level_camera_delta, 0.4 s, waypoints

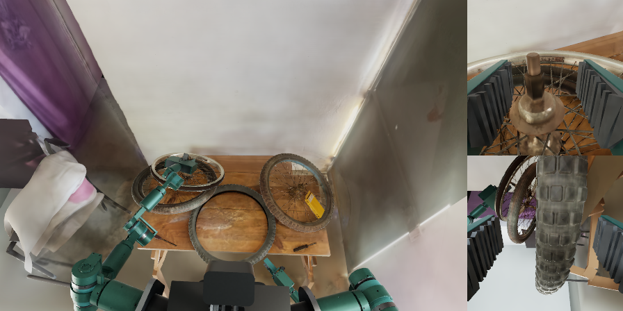R 181 1512 323, -63 7 77, 7 100 -3, 64. L -247 1336 852, 21 68 70, 95 1 -31, 44. Camera 1548, 0 83 55, 100 0 0

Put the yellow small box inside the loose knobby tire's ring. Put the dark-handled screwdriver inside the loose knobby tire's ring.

R603410508516473462499 L466431398499488501501
